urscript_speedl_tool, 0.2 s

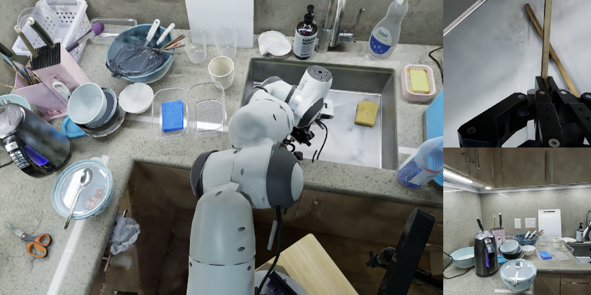R 151 1071 546, -12 99 -8, -65 -2 76, 6. Camera 964, -10 89 43, 99 11 0

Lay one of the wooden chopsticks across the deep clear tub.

speedl(in_tool([0.051, 0.106, -0.207, -0.05, 0.01, 0.25]), a=5)
rq_move(255)
